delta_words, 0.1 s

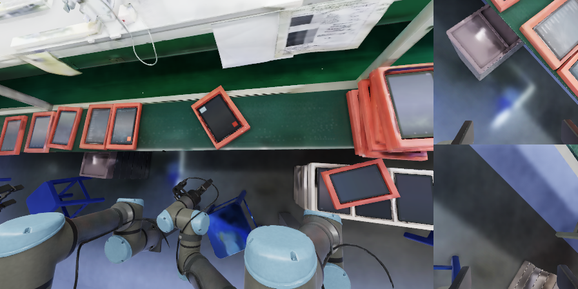R -267 897 -26, 27 85 45, 71 -49 51, 87. L -1026 563 -61, -6 94 34, 70 -20 69, 88. Camera 900, -23 95 20, 97 23 0

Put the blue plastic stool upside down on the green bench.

R left 15 down 29 near 31 tipaway 2 ccw 3 tipright 2 L right 0
